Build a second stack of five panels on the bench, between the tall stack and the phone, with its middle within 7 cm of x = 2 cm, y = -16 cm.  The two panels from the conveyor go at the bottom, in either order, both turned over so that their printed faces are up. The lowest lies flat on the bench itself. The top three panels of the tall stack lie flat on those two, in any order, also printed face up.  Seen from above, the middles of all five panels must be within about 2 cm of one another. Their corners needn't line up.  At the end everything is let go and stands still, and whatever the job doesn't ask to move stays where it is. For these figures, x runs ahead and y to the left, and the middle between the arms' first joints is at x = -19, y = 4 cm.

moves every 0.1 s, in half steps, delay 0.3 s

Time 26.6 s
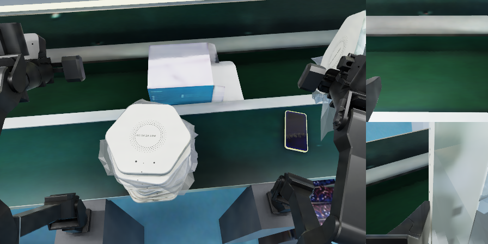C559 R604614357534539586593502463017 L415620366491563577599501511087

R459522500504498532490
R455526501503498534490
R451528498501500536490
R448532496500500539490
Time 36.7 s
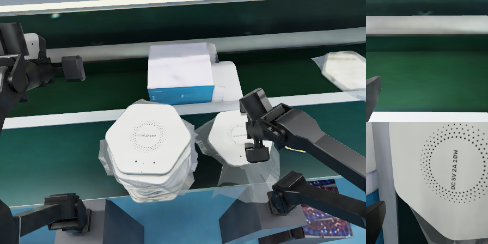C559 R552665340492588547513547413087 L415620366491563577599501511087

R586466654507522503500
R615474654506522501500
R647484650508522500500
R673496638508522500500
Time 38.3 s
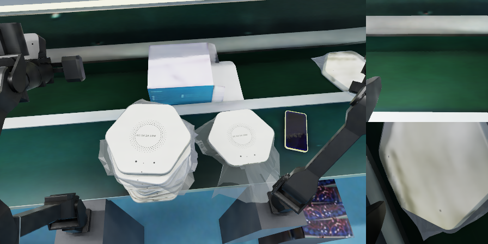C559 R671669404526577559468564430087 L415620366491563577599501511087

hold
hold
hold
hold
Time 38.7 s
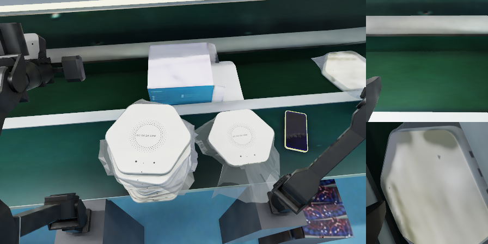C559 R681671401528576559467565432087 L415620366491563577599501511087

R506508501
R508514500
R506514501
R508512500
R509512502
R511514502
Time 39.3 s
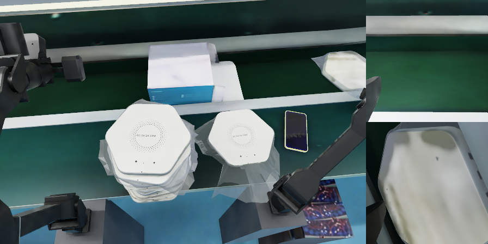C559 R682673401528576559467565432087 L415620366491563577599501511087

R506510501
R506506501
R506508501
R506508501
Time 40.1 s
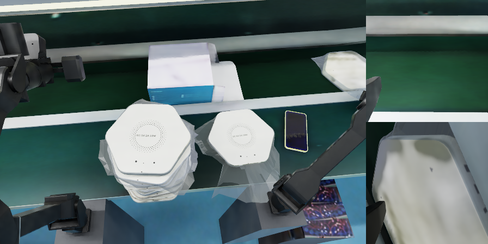C559 R684677401528576559467565432087 L415620366491563577599501511087

R498510500
R500508500
R500508500
R500510498
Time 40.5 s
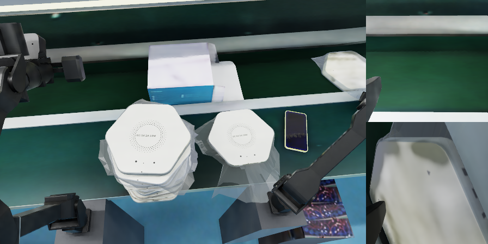C559 R685679401528576559467565432087 L415620366491563577599501511087

R500512500
R500512500
R500512500
R500512498
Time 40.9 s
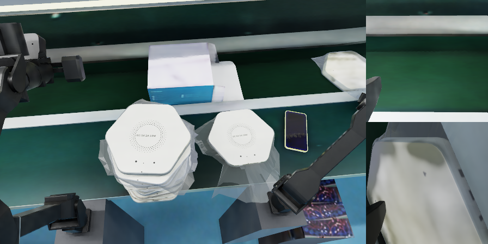C559 R685680401528576559467566432087 L415620366491563577599501511087

R498510500
R498508500
R500508498
R500508498
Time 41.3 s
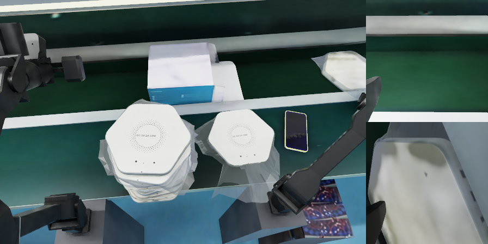C559 R685680401529575560468566432087 L415620366491563577599501511087

R500508498
R498508500
R500510498
R500508498
R500508498
R500508498
R500508498
R498508500
R500508498
R500510498
R500508498
R500500498
R498490498
R500492498
R500494500
R502496508
R499498515
R498500519
R497502517
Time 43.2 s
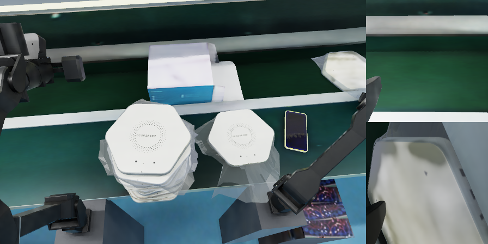C559 R685680401528576559467565432087 L415620366491563577599501511087

R497500517
R495504515
R493508516
R491510516
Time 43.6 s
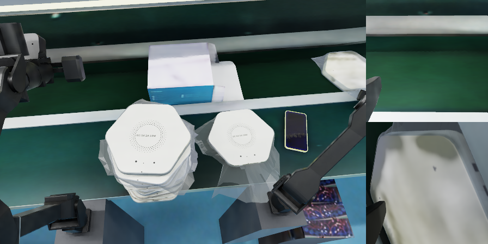C559 R684680404528576559468565432087 L415620366491563577599501511087

R491512516
R487516517
R485520515
R487522515
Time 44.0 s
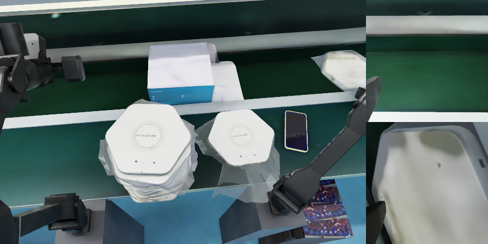C559 R684680408529575559468566432086 L415620366491563577599501511087

R485520517
R483520516
R486518509
R486520503
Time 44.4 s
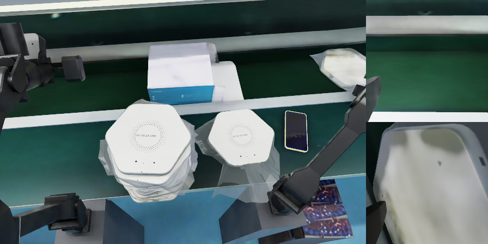C559 R683680411530574560469567433086 L415620366491563577599501511087

R489522494
R491522487
R492522489
R493518495
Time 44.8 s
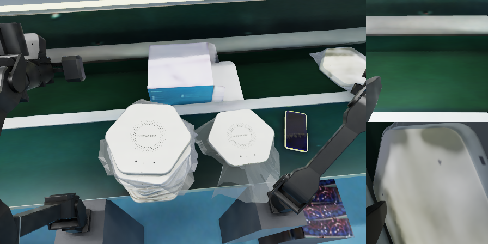C559 R682680412531574560469567433085 L415620366491563577599501511087

R495514503
R495508507
R498496511
R498500513
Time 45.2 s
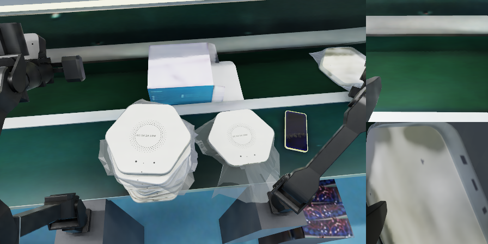C559 R680683411528576559467565432085 L415620366491563577599501511087

R498500511
R498498509
R495502507
R494502509
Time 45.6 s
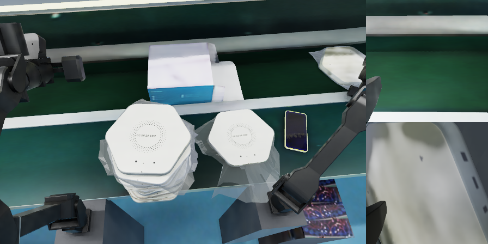C559 R680683413528576559468565431085 L415620366491563577599501511087

R493502507
R495502507
R495502507
R494500509
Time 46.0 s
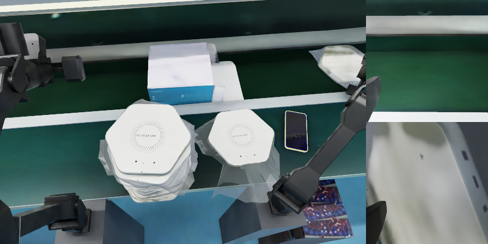C559 R679683414528576559468565431085 L415620366491563577599501511087

R495500507
R497500507
R497502507
R497500507
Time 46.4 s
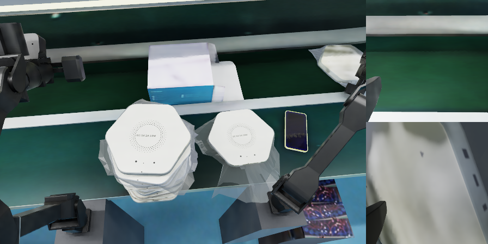C559 R678683415528576559468565431085 L415620366491563577599501511087

R495502507
R497500507
R495500507
R497500505
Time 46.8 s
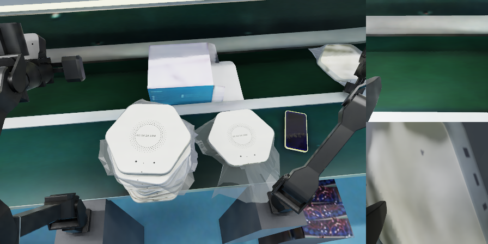C559 R678683417528576559468565431085 L415620366491563577599501511087

hold
R496502503
R496502503
hold
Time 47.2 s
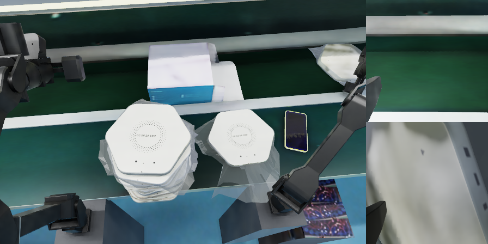C559 R677683417529576558468565431086 L415620366491563577599501511087

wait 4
R497500505
R495500507
R496500509
R494502509
R493502507
R493502507
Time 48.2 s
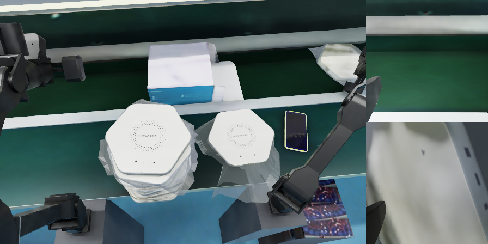C559 R678683417529576558467565431087 L415620366491563577599501511087

R493502507
R493500507
R493500507
R493502507
R493502507
R493500507
R493500507
R493502507
R493502507
R493500507
R493502507
R493500507
R493488507510498498500
R491476508515498495500
R491480506511498496500
R491474508513498493500
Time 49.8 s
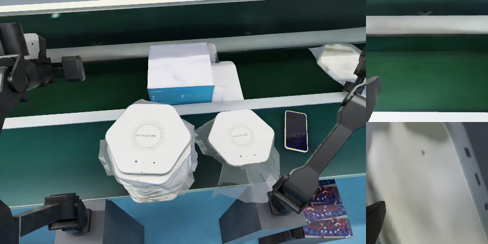C559 R678683417530577557467564431087 L415620366491563577599501511087

R491464508517498493500
R493458506519498492500
R491456506521498492500
R491456506520496490500
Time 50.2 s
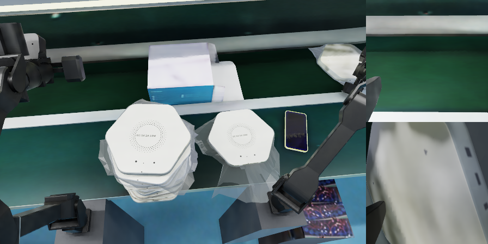C559 R677682417532571562469570436087 L415620366491563577599501511087

R489460506518496490500
R489460506519496492500
R489462506521496492500
R489464506521496492500
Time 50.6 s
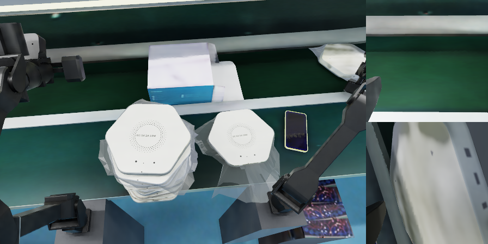C559 R677676416537561570473579445087 L415620366491563577599501511087

R489466506519496492500
R487466509517496493500
R487472509515498493500
R487472509515498493500
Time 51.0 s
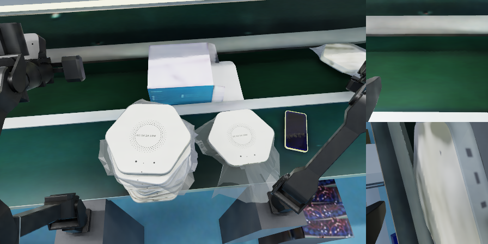C559 R678670416540549577478587456087 L415620366491563577599501511087

R487476509515496495500
R487476509515496495500
R487476509513496495500
R484478511513496495500
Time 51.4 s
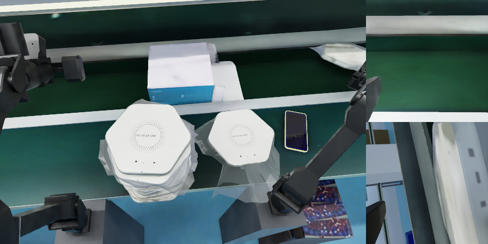C559 R677664417543539581483592465087 L415620366491563577599501511087

R486480511513496493500
R486480511513496493500
R486482511513496495500
R486482511515496495500
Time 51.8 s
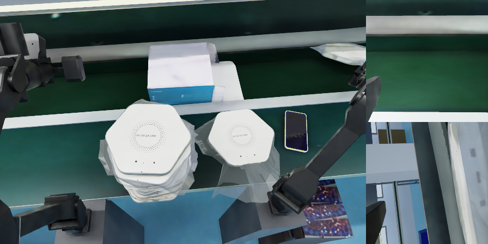C559 R677660417544530584487595473087 L415620366491563577599501511087

R486482511517496493500
R486486511515498493500
R486486513515498495500
R486490513513496495500
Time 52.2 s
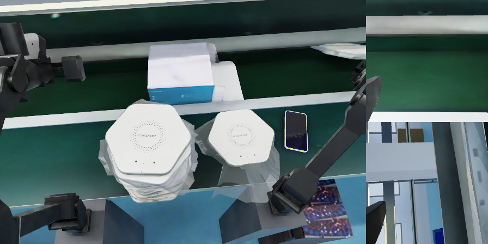C559 R677654419545517588493599485086 L415620366491563577599501511087

R488490513515496495500
R488490513515498493500
R489490515515498493500
R489494515513498495500
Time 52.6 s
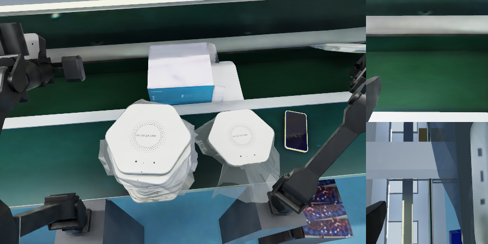C559 R676649421545503589499600497086 L415620366491563577599501511087

R491494514513498495500
R492494512515498495500
R499482506516500491500
R501488506511500494500
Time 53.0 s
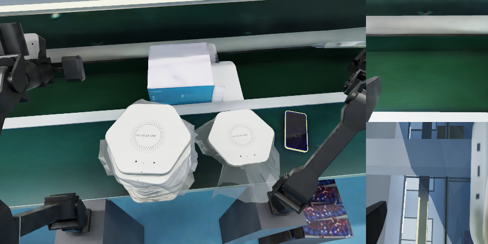C559 R674647424544493589504600506085 L415620366491563577599501511087

R503494505
R503498505
R505504505
R504502501
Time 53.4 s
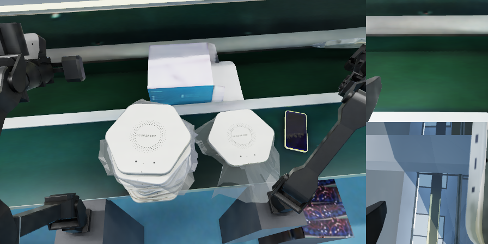C559 R673646427542483589507599516086 L415620366491563577599501511087

hold
hold
hold
hold
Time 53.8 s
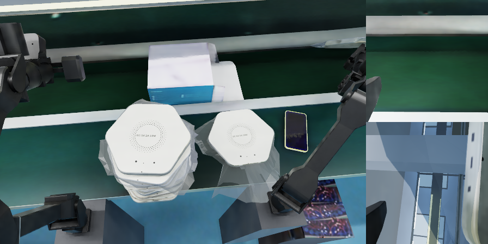C559 R673647428542483589507599516086 L415620366491563577599501511087

hold
hold
hold
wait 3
R501504504488500502500
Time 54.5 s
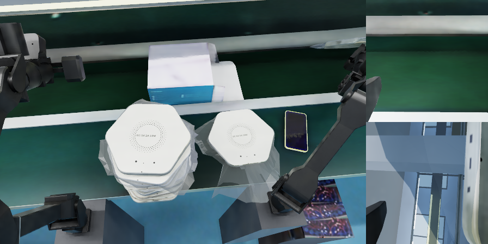C559 R673647428542483589507599516086 L415620366491563577599501511087

R502512508476498503500
R502514510470498502500
R504516507472498502500
R504514507472498504494
R502516508470498504494
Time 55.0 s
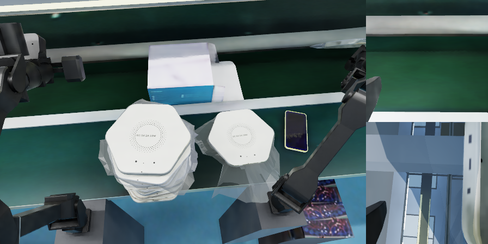C559 R673648428542493590505600506086 L415620366491563577599501511087

R502516508470498502500
R502518508472498502500
R502522510472498502486
R502528510472498504488
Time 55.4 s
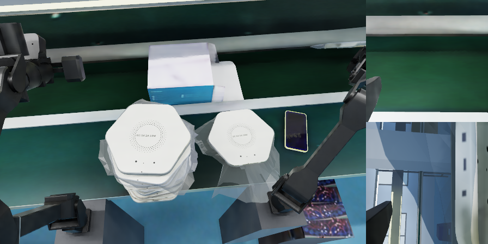C559 R674651429541512590503599485079 L415620366491563577599501511087

R500532510472498504488
R502530508472498504492
R499520506482498502500
R501520504484498501495
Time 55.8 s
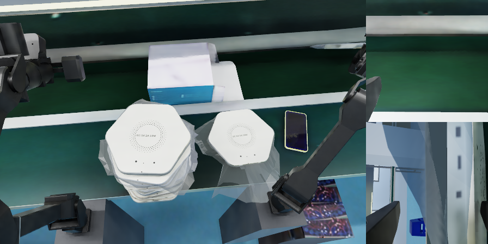C559 R674655430539530587502594467062 L415620366491563577599501511087

R499524506482498502487
R499520504482498502500
R498522502480498502489
R498520502480498502489
